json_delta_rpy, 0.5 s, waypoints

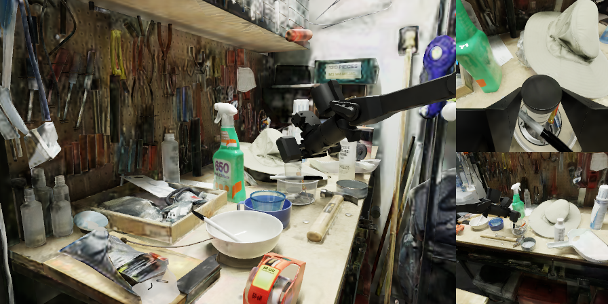R 545 -329 120, 72 -44 -54, -51 -86 1, 45. Camera 323 474 290, 45 -87 -19, -89 -46 -1

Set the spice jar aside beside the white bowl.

{"arm": {"position": {"x": 13.0, "y": 44.0, "z": 69.7}, "rotation": {"roll": -1.1, "pitch": -2.2, "yaw": 4.2}, "grip": 0.35}}
